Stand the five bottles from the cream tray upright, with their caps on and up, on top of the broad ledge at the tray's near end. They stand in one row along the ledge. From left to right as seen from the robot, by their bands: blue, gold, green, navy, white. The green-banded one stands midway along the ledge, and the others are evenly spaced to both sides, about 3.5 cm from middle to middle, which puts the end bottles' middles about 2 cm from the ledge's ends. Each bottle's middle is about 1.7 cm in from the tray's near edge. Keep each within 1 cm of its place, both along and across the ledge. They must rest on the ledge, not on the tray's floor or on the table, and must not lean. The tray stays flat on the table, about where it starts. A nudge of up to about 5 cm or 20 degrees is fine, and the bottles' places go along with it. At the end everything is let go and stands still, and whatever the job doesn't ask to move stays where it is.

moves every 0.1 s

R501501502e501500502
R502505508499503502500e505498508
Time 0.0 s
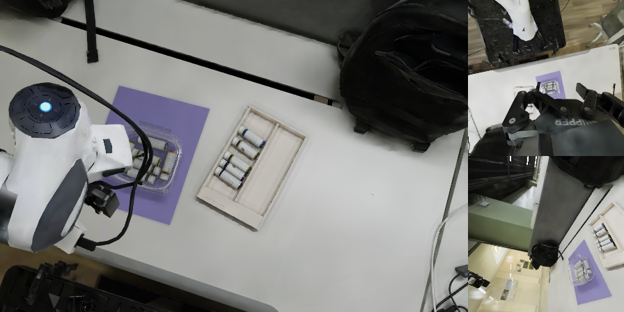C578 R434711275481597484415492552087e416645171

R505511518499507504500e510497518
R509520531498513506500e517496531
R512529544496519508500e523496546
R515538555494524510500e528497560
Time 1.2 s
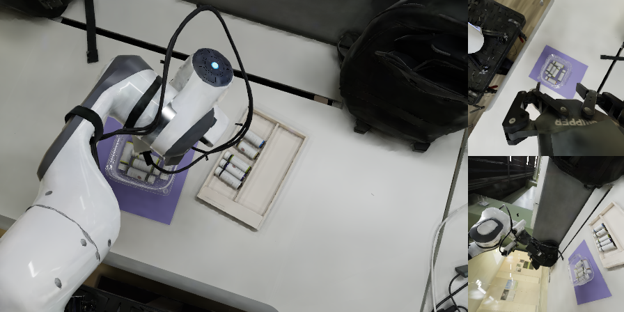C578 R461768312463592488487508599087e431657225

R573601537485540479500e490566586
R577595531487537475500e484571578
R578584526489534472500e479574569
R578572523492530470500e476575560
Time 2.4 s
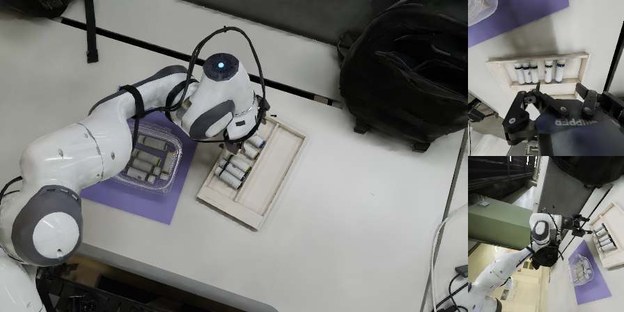C578 R512817324520596481559504581087e418704262

R509496509502503495500
R506494507502502497500
R505494506502502498500
R504495505502502498500
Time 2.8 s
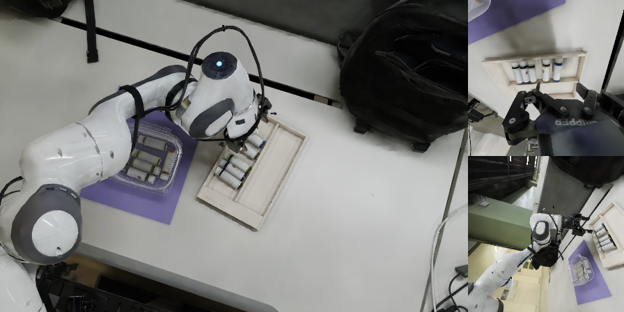C578 R513817324522596481559502581087e417706263

R503496505
R503497504
R502498503
hold
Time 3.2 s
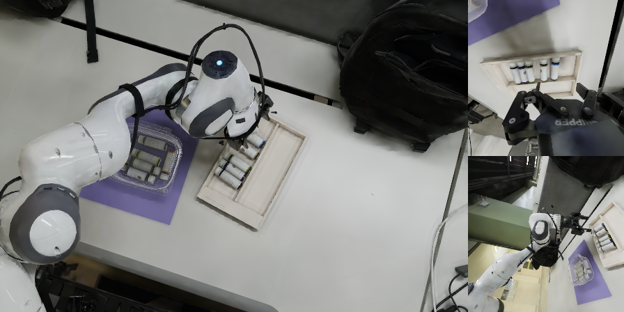C578 R514815326523596483560500580087e417706263

hold
hold
hold
hold
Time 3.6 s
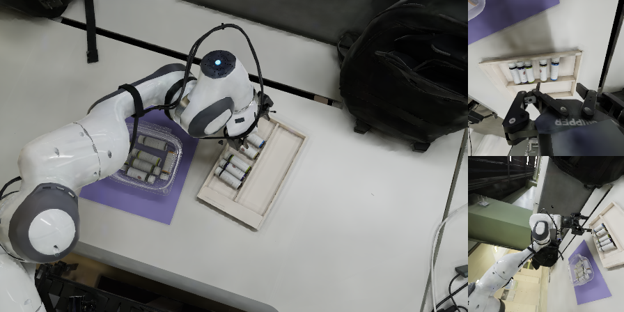C578 R514816326524595482560500580087e417707263

hold
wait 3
R498503500500500501460
R497506500500499501460
R497506500500499501460
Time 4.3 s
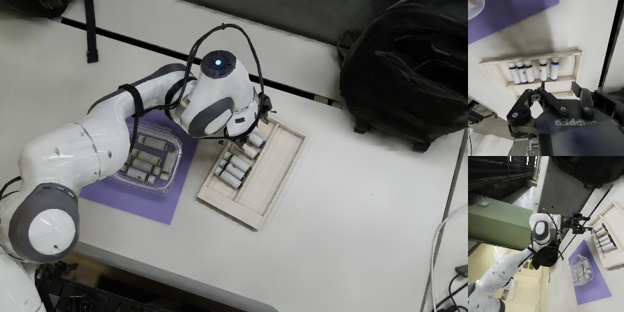C578 R514816326524596482561500580061e417707263

R497509500500499501466
R497511501500499501481
R498511501500499501491
R498512502
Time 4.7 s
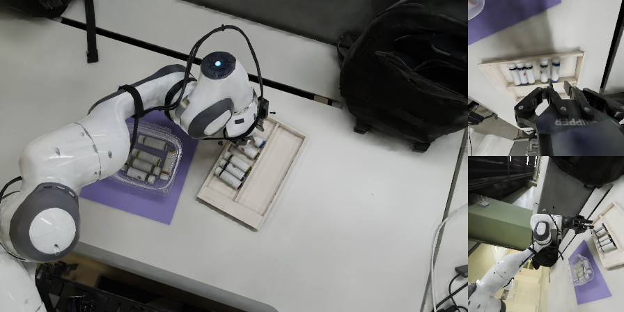C578 R514817325523596482561500580035e416708263

R499512502
R499511502
R500512503
R501512503501498500500
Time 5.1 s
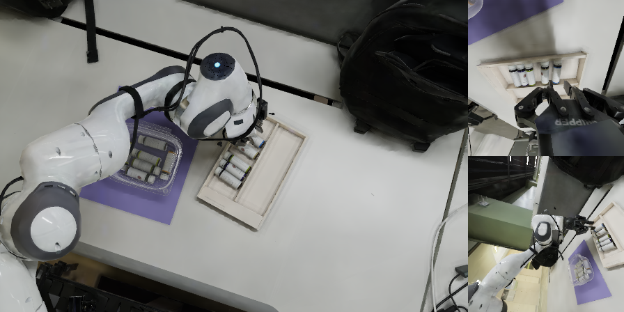C578 R513820325523595481560501580035e416709263

R501511503
R501512503
R501513503
R501511504
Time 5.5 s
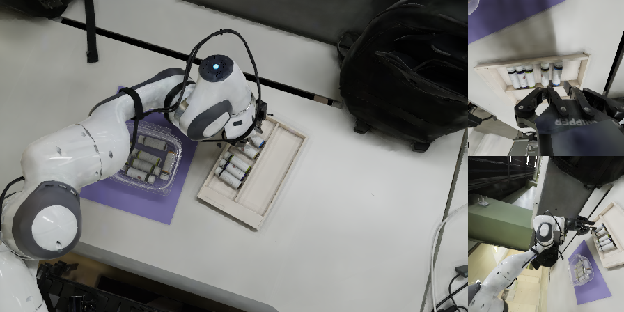C578 R513822325524595481560501580035e416711264

R502512504
R502513504
R502513504
R503514504
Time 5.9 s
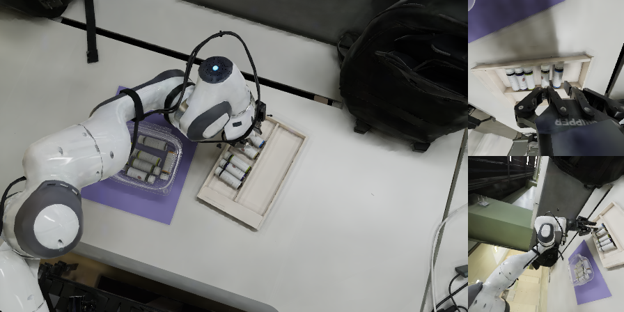C578 R513824325524595481560501580035e416712264

R503514504
R503513504
R502513504
R502514504
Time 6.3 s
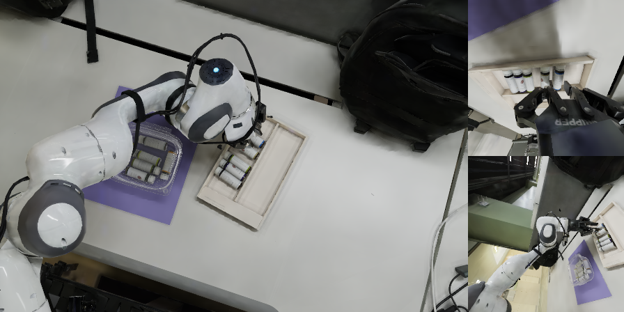C578 R513827325524595481560501580035e417714264

R502512504
R502512504
R502511504
R501509503
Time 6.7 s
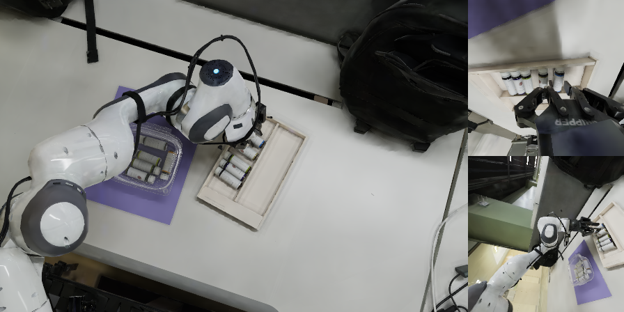C578 R513828325524595481559501581035e417715264

R501508503
R501507503
R501506503
R501506503
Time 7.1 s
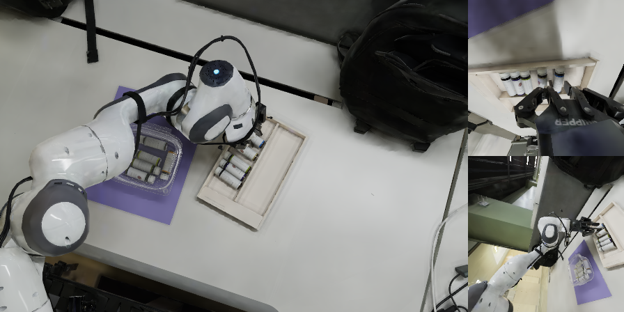C578 R513829325524595482559500581035e418715264

R501505502
R501503502
hold
hold
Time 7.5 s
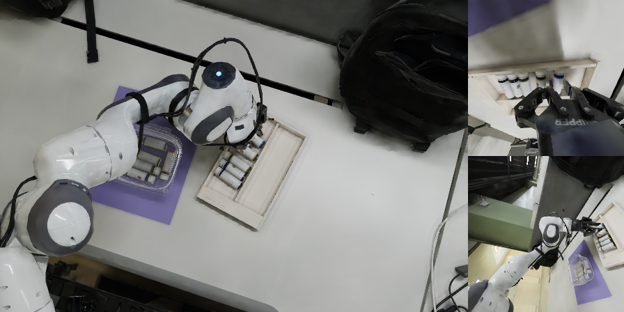C578 R514831326523596483559500580035e419715265

R499498501
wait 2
R499499498
R499499498
R499499498
R499499498
R499499498
R499499498
R499499498
R499499498
R499499498
R499499498
R499499498
R500499498
R500499498
R500499498
hold
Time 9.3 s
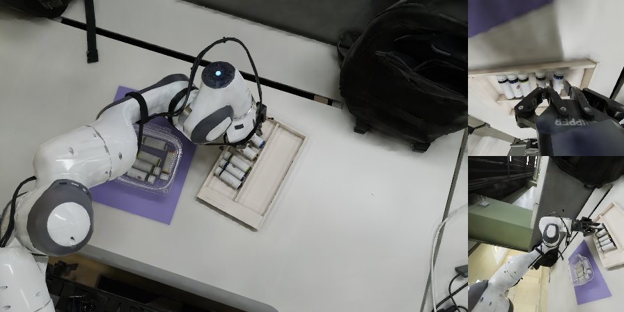C578 R513831326523596483559500581035e419715265

hold
R500498500500500500465
R500498500500500500465
R501498500500500500467
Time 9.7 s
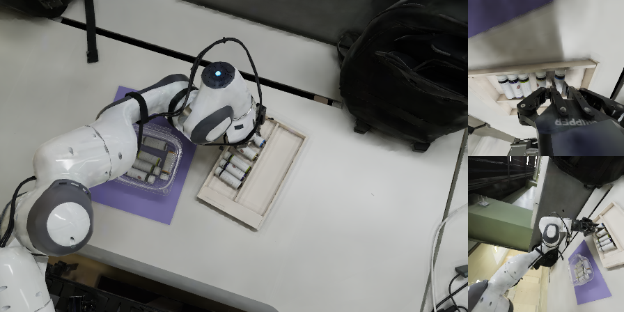C578 R513831326523596483559500581023e419715265

R500498500500500500477
R500498500500500500477
R500498500500500500477
hold
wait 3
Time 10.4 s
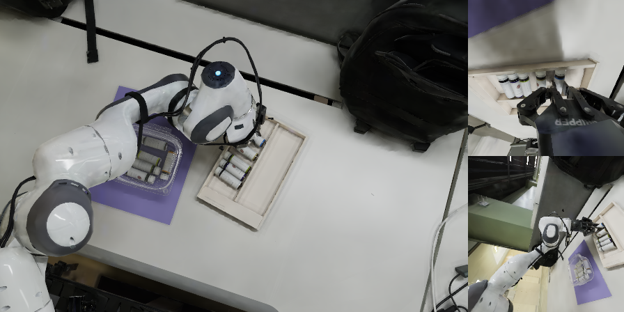C578 R513830326523596483559500581022e419715264

R500496501
R499493502
R499486502
R499481501
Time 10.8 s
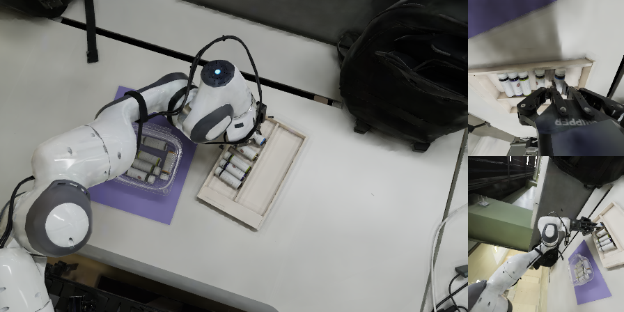C578 R514828327524596483559499581022e419714264

R498475499
R497471498
R496478497
R496486497
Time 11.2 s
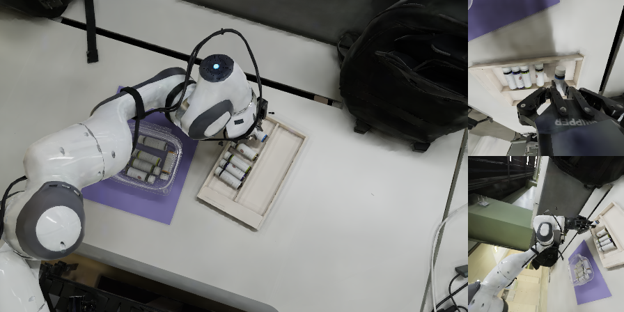C578 R514821327525596484559498581022e417710264

R496495497
R497500497
R499501498
hold
